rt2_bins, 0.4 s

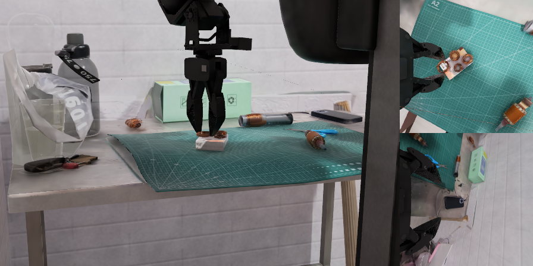R 369 -343 179, 78 20 -59, 24 -97 0, 92. L 279 187 45, -1 0 -100, -90 -45 1, 39. Camera -821 527 292, 94 -28 -22, -28 -96 0

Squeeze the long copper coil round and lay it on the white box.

0 128 128 128 128 128 128 0 129 128 129 128 128 128 158
